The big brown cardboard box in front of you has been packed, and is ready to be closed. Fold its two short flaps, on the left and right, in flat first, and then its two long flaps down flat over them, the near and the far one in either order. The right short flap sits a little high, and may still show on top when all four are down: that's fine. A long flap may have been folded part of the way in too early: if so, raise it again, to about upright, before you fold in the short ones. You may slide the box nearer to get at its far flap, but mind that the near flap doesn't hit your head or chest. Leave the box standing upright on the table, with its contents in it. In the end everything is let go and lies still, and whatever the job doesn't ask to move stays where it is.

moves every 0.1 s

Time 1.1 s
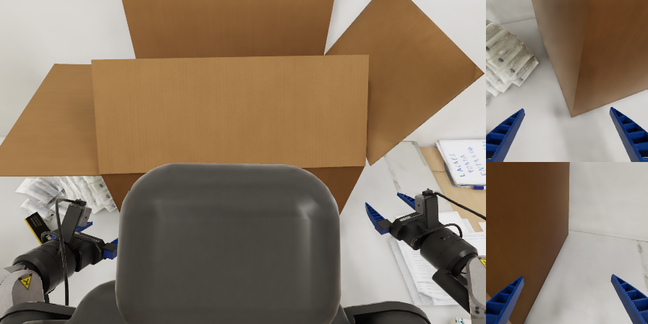C548 R598679373467528590594503534102e595652248 L415682351525559577596498470102e414670242

L499477497505502499460
L497454494509504498460
L493446493511504499460e468481485
L494447494511504499460e466477483
L494449494509506498460
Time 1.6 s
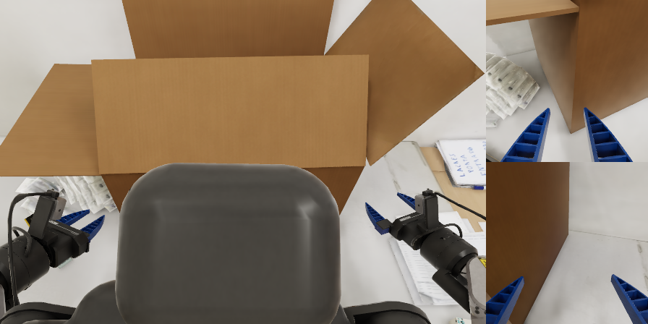C548 R598679373467528590594503534102e595652248 L415658348534544583593499462032e403664239

L493446497510506498461
L490445500510506498476
L491446502509507497494e465476506
L491447509508508497500e462473512
L491451513507509497500
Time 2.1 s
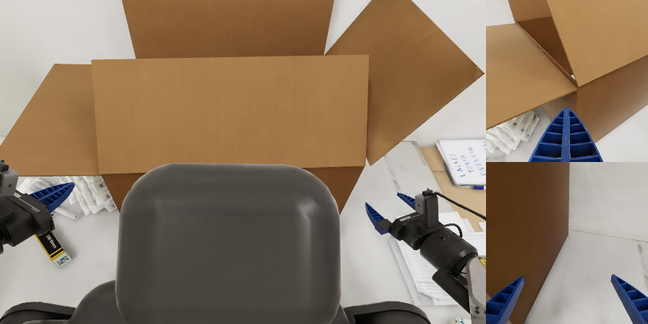C548 R598679373467528590594503534102e595652248 L411631350549528583586499450000e388654244

L495467515506507498500
L498486514503504499500
L501494514501503499500e489490508
L501494514501503500500e489489508
L500497513501503500500
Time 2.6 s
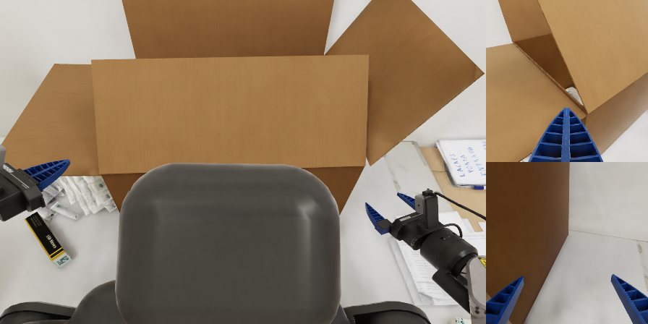C548 R598679373467528590594503534102e595652248 L411623357555523580582500443000e381649253

L500495513501503499500
L501494514501504499500
L501495511501503500500
L501497511501502500500
L501497513501503500500
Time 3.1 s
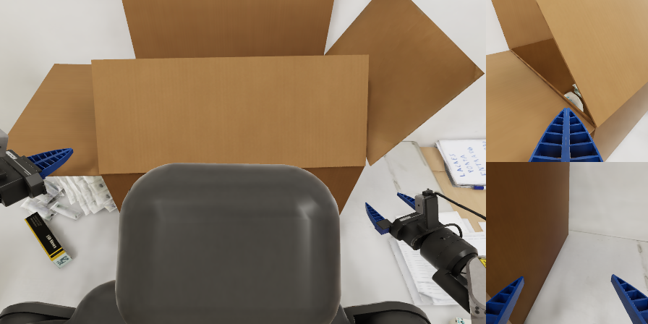C548 R598679373467528590594503534102e595652248 L411621364559521578580500439000e379647260

L501497514501503499500
L501497514501503499500
L501497515500503499500
L501497515500503500500
L501497514501503500500
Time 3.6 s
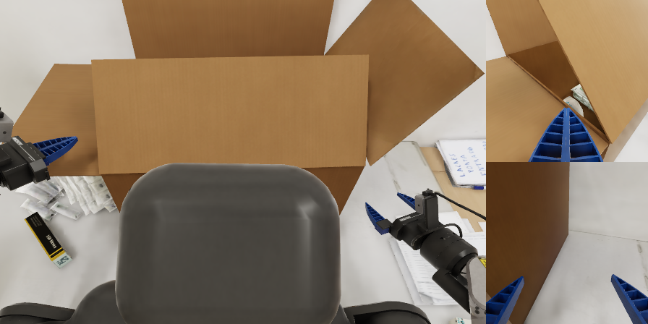C548 R598679373467528590594503534102e595652248 L411620371563520575576500435000e377645267

L501498511
L501498510500502500500
L501498510501503500500
L501498510
L501499509500502499500
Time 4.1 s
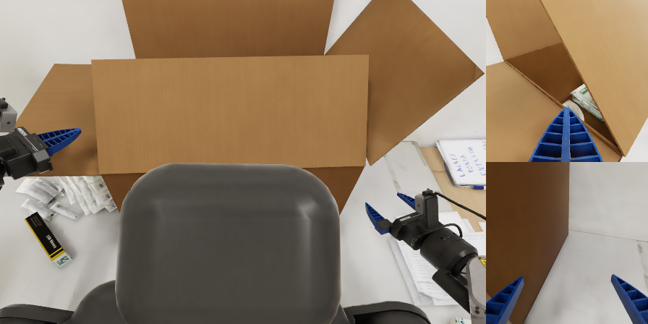C548 R598679373467528590594503534102e595652248 L412619376566519573574500433000e377643273

L501498508
L501499507e497493505
L501499506500502501500
L500500505
L500499505
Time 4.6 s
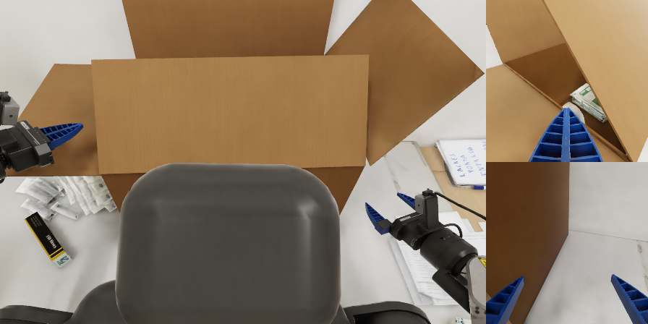C548 R598679373467528590594503534102e595652248 L412618379568519571573500431000e376641276

L501499505501501500500
L501500505
L501500504500501499500
L501500504
L501499505500502500500
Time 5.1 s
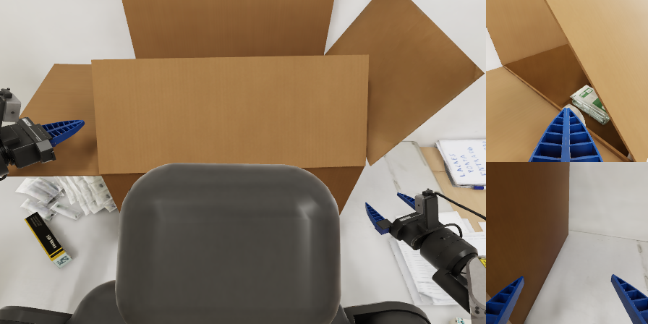C548 R598679373467528590594503534102e595652248 L412618382569517570571500430000e376640278

L501499505
L500499505
L500500504
L501500504500501500500
L501500503
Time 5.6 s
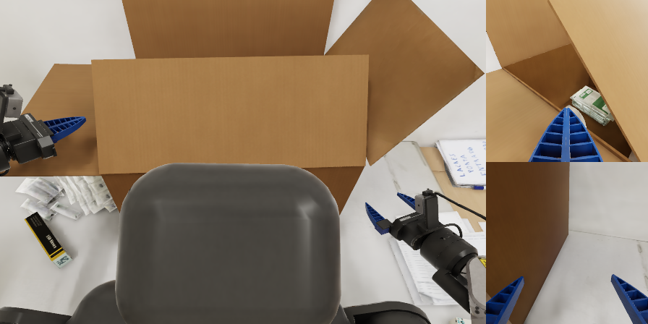C548 R598679373467528590594503534102e595652248 L412618384570517569571500429000e376639281

hold
Le497496498
Le497496498
hold
hold
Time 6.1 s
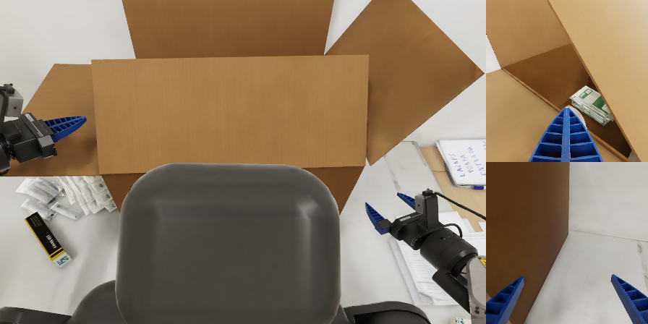C548 R598679373467528590594503534102e595652248 L412618384570517569570500429000e376638281

hold
hold
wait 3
L503498505500502500500
L507497509501503500500
L510495511501504499500
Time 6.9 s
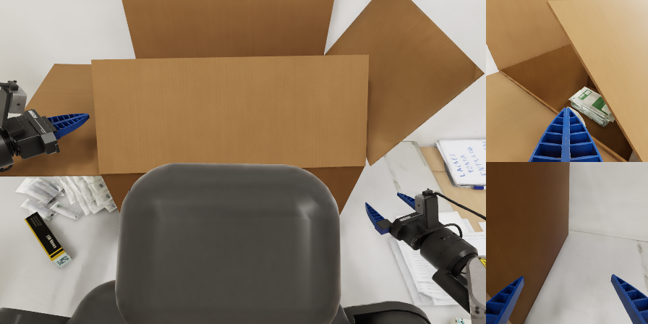C548 R598679373467528590594503534102e595652248 L414617387572517567568500427000e376637284

L510496511500504499500
L510496511500504499500
L510495510501504500500
L509496510501503500500
L511495505500503499500
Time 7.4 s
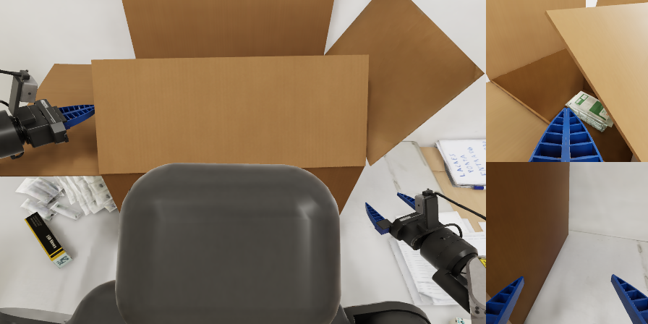C548 R598679373467528590594503534102e595652248 L419615392576516563564500423000e378635291

L514495500
L515495499500503500500
L516496499501503500500
L516495498501503499500e499497500
L515495498e499496500
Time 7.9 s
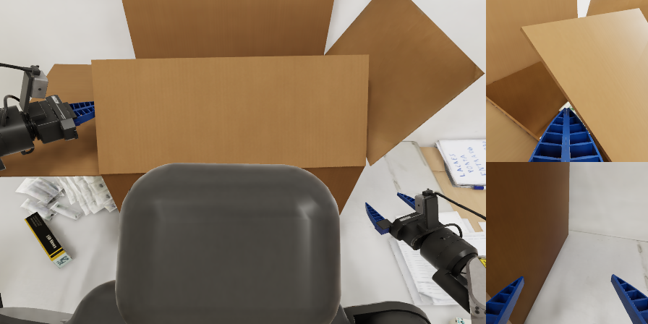C548 R598679373467528590594503534102e595652248 L425613391578514560561500421000e378634292

L514497498500503500500
L516484484501505499500
L514472472503505497500
L509468465505505496500
L506473463504504495500
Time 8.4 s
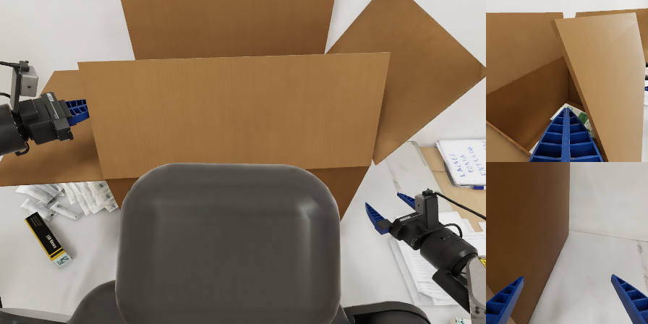C548 R598679373467528590594503534102e595652248 L430603380583509555556500417000e377634289

L504483473502503497500
L502492483
L502495487501501499500
L502495488
L502496489501501498500
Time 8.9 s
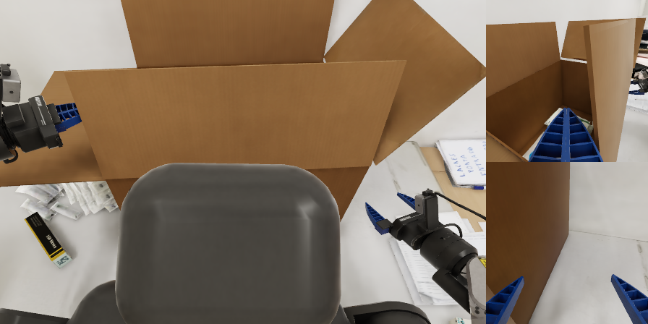C548 R598679373467528590594503534102e595652248 L431599372584506554554500416000e376635284

L502496490
L502496491
L501497494
L501497494501501499500
L501498493
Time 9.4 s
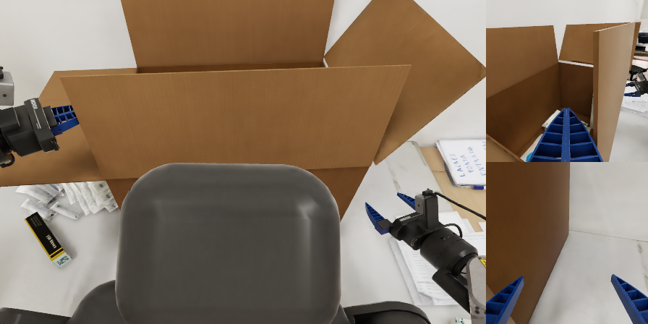C548 R598679373467528590594503534102e595652248 L431597369584504554554500416000e376637282

L502498493e498498494
L502498494e497498494
L502498494
L502498494501501500500
L501498494
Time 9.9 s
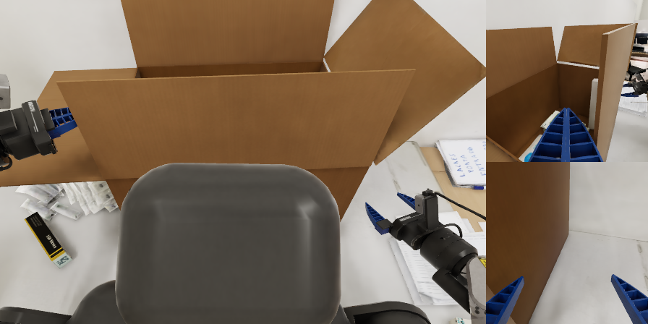C548 R598679373467528590594503534102e595652248 L431597367585503553553500415000e375637280

L501498493
L501498493500501499500
L502498494
L502499494
L502498494
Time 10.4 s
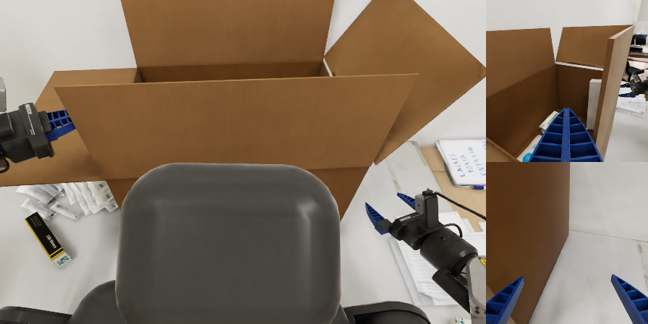C548 R598679373467528590594503534102e595652248 L431596364585503553553500415000e375637279

L501498494
L501499495
L501499497
L501500498
L501500498
L501499498
L501499498
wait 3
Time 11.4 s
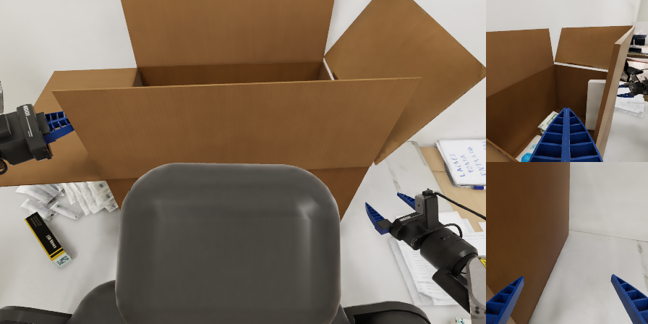C548 R598679373467528590594503534102e595652248 L431596363585502552552500415000e375638278

hold
L495502498500499500500
L489504497
L486505498500497500500
L485505499500496499500
L485505498500496500500
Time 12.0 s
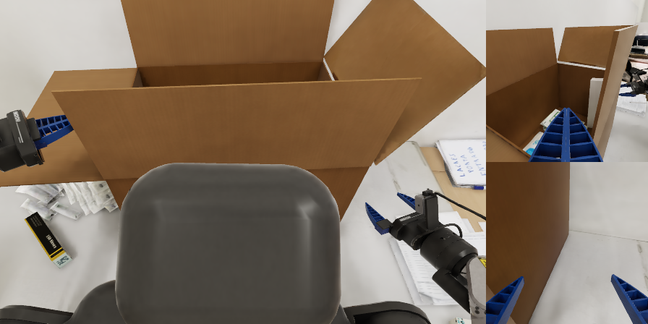C548 R598679373467528590594503534102e595652248 L426598361584502555555499416000e375639275

L485505497500497501500
L484505497500497500500
L486504499500497500500e497497487
L489507498500496500500e497498484
L490511497499495501500
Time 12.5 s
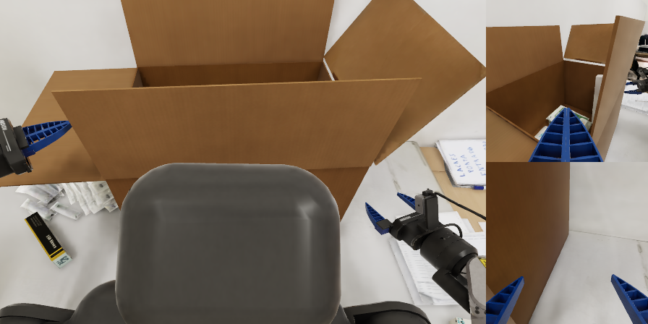C548 R598679373467528590594503534102e595652248 L420601360581503559559500419000e374640269

L491512495499496501500
L491511495499496501500
L491512495500495501500
L491512495500495501500
L491511496499495501500
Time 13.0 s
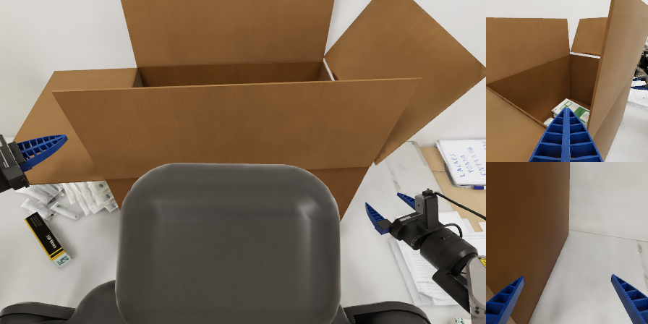C548 R598679373467528590594503534102e595652248 L416607357576505565565500424000e376643262

L494507498500497501500e500499488
L496508497500497501500
L497512496498496501500
L497513496499496501500
L497513496499496501500
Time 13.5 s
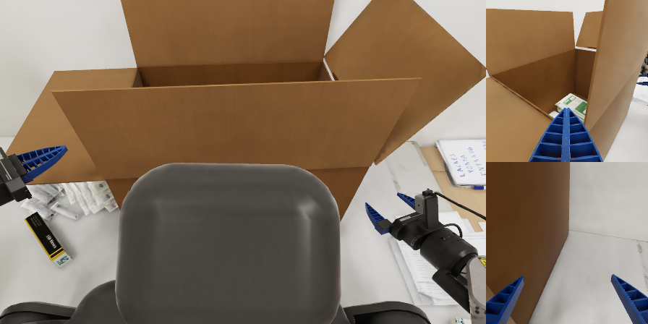C548 R598679373467528590594503534102e595652248 L415612354573507568569500427000e378645256

L497514495499496501500
L498514495499495501500
L497513495499495501500
L497510496499497501500
R499501502 L497511497499497501514
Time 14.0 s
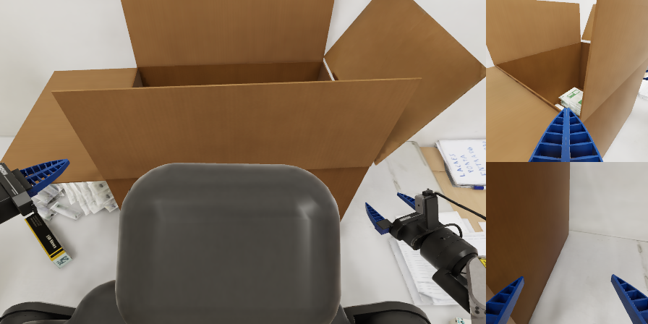C548 R598679373467528590594503534102e595652248 L415618351568510572573499431001e381648249

R498501504500499500500 L498513496499496501507
R497501505500498500500 L497514496499495501500
R497501504 L497513496499496501500
R497501504499498499500 L497513496499496501500
R497501505 L497514496499496501500
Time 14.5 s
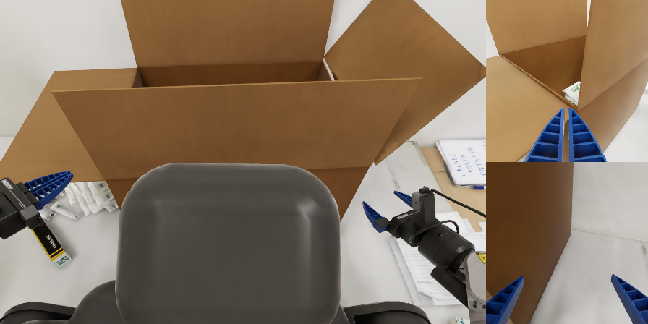C548 R596680375465529589593502536102e595652251 L414625349563512576577499436005e386651243

R497501505 L497514496499496501500
R498502504500499500500 L497511497500496501500
R498501504500498500500 L497512498500497501515
R497501504 L497514499499497501515
R497501505500498500500 L498515500499497501509
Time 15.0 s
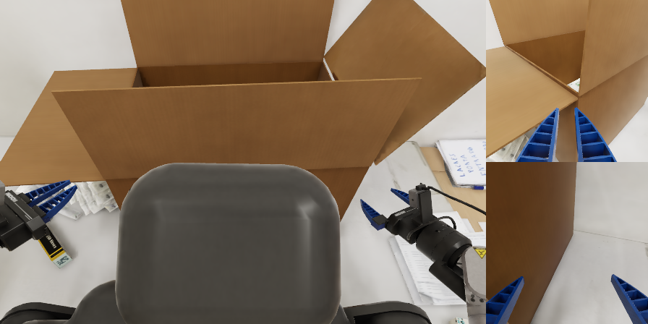C548 R595680377463529588592502538102e596652253 L413631347559514580580500440019e390654238

R497502505 L498515500499497501500
R497501505499499499500 L498515500
R497501504499498499500 L498515500499497500500
R497500505 L497516500498497500500
R498501504 L498513499
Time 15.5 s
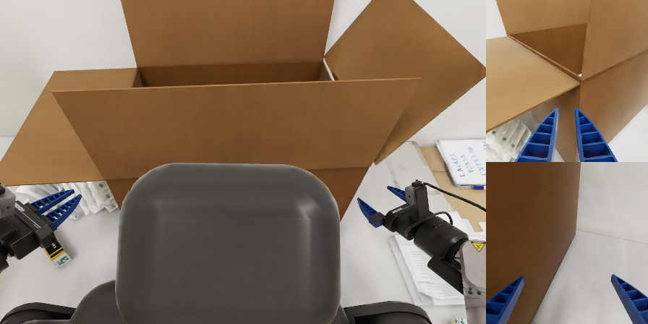C548 R594681379461530587591502541102e597651256 L413638347556516581583500444020e395656235

R498501504500498500500 L497512502500498501524
R498501504 L496515504499498501524
R497501505500499499500 L496515504499498500512
R497501505500498499500 L496515504e508508502
R498501505 L496515505499498500500
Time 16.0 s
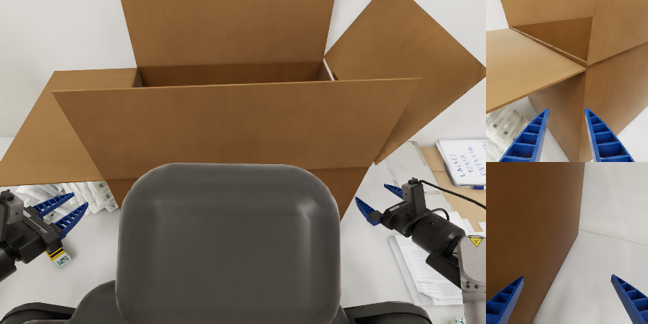C548 R593681381459530586590501543102e597651259 L412645349553517583584500446043e398658235

R498501505499499500500 L497515505
R497501504499498500500 L497515504499498500500
R497501504 L497512504
R498501504 L497512505500498501524
R497501504500498499500 L496513506500498501524
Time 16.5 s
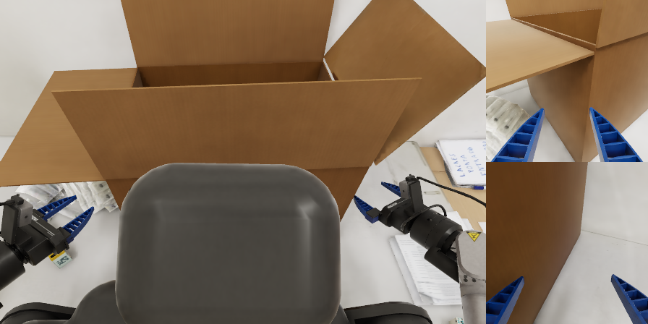C548 R591682383457531585589502545102e597651262 L411652350551519584585500448059e400661236

R497501504 L496514506499499500513
R497501505 L496514507
R497502505499498499500 L496514507499498500500
R498501505 L496514507
R498500505 L497514507
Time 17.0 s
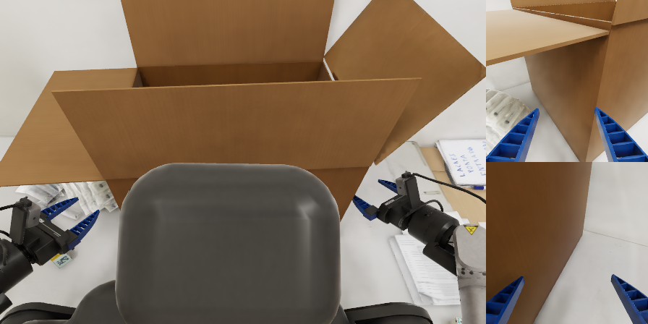C548 R590683385455532583588501548102e598651266 L410658354550520584586500449066e401662237

R498502503500499500500 L497512506500499500500
R498502504500498500500 L497512506499498501523
R497501504 L496513507499498501523
R496500505500498500500 L497514507500499500512
R497501505 L497514507
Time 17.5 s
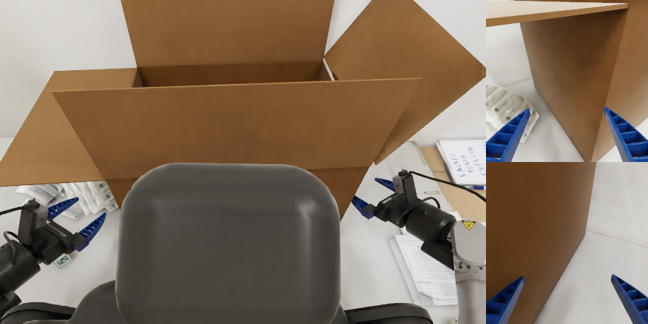C548 R589683387452532582587501550102e597651269 L409665356548520585587500451089e403664239

R497501505500499499500 L496514507499498500500
R497501504500498499500 L496514508
R498501504 L497514507
R498500504 L497512506
R497501503499499500500 L498511508499499500513
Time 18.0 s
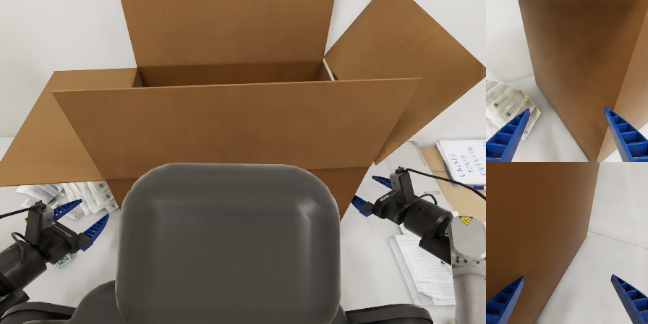C548 R588684389451533581586500552102e597650272 L407671360547521586588500452092e404666242

R497501503 L498511510499498500513
R497501504500498499500 L499511511499498500507
R497501503 L499512511
R497501503 L498511511
R497501503500499500500 L498511511
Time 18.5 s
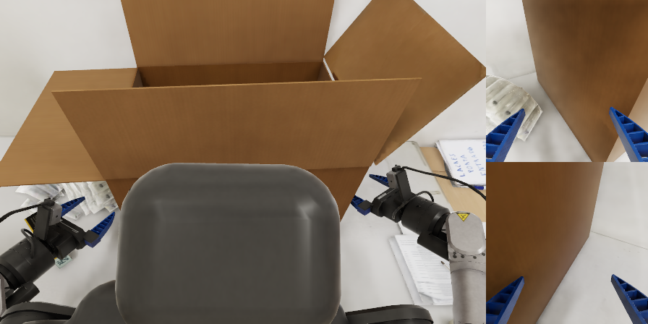C548 R586684391450534580584500554102e597650274 L407676365545522586589499454101e404667246

R497501504 L498512512
R497501503 L499510509500499501500
R497501502499499500500 L499508510
R497501501 L500507512
R497500501 L500507514
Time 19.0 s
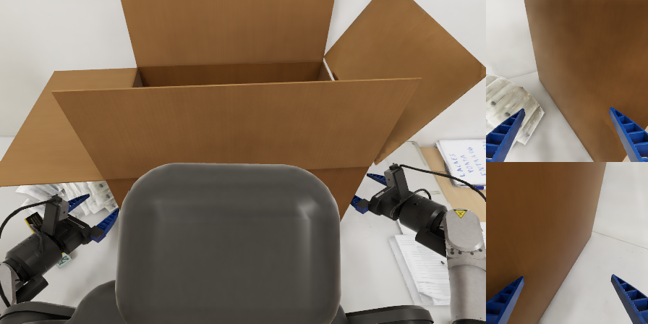C548 R585685392449534579584500555102e597650276 L407679370545522587589499454101e405669251

R496500501 L500507514
R496500501 L499507512
R497501500 L499506511
R497501500500499500500 L499506510499499501500
R497501500 L500505509
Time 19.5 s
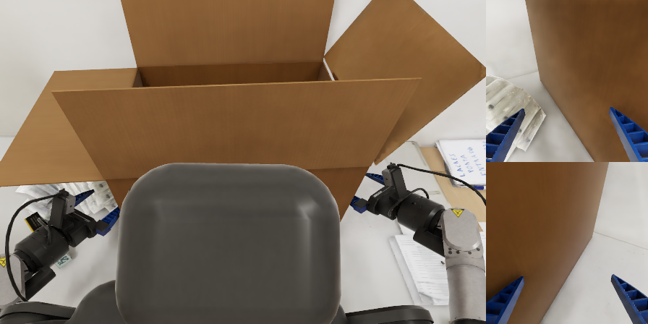C548 R584685392448534578583500555102e597650276 L408682376544522587589500455101e405669255

R498501501 L500505508e503503508
R498500501 L499504507e503503507
R497500500 L501503505
R497500500 L502503504
R497501499 L503503504
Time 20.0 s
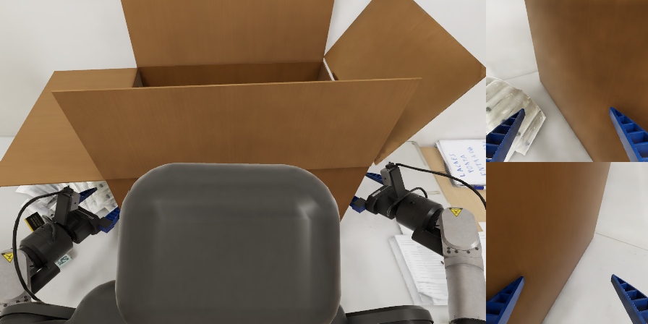C548 R583684393448534578583500555102e596650276 L409683378544523587589500455101e406670258

R498501499 L503503503
R498501499 L503503503
R498501500 L504503503
R497501500 L504503504
R497501499 L504502504
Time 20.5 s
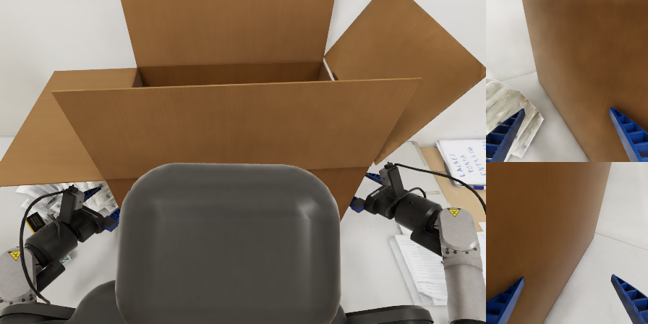C548 R582684393448534578583500555102e596650276 L411684380544523587589500455101e406671259

R497501499 L503502503
R497501499 L503503503
R496501499 L504502503
R495501499 L504502503
R495501499 L505502504
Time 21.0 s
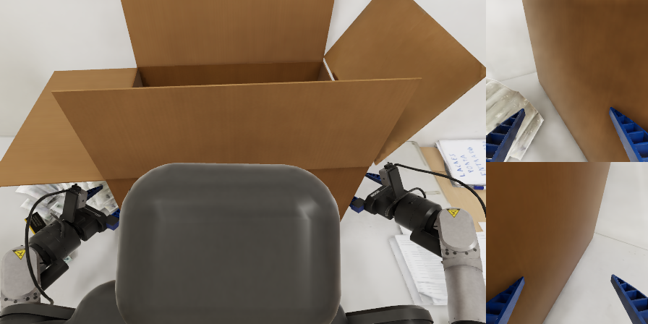C548 R582684393449534579584500555102e596650275 L411684381543523587590500456101e407671259

R495501499 L505502503
R495501499 L505502501
R495501499 L505502501
R495501499 L505502501
R495501499 L505502501
R495501499 L505502501
R495501499 L505502501
R495501499 L505502500
R495501499 L505502500
R491501499 L509502501
R488501498 L512502501
R485501497 L515502500
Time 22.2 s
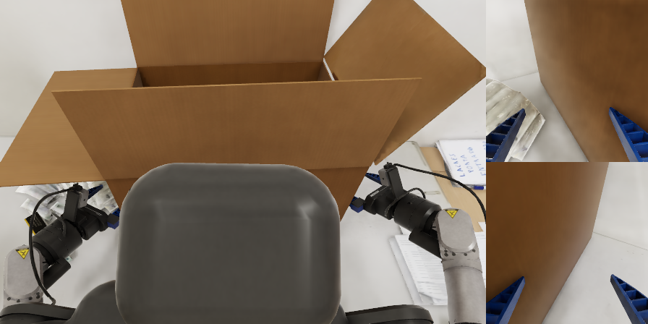C548 R582684393450535580585499553100e596651274 L411684382541523588590501457100e408671259

R483501496 L517501500
R484500494500497501500 L517501497
R486500492500496501500 L517501495500502499500
R487500489499496502500 L517501491
R487501488499496502500 L518502489500503498500e499498487
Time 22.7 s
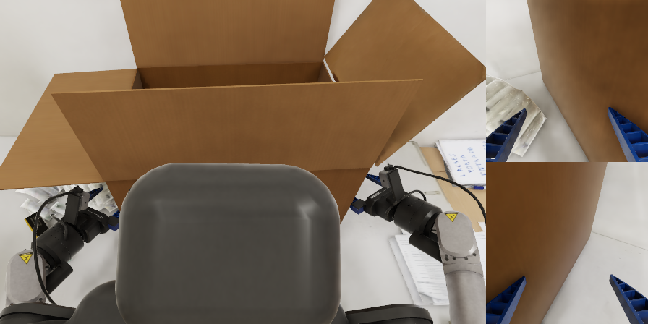C548 R583684391451535580585498552098e597651272 L412684379539523589592501460097e409672256

R487501487499495502500 L519502487500503498505e498497485
R487500486499495502500 L519502485499504499505
R488500486499495502500 L519502485499504499505
R488500486500495501500 L519502485499503499505
R488500486500496501500 L519501485499503499505
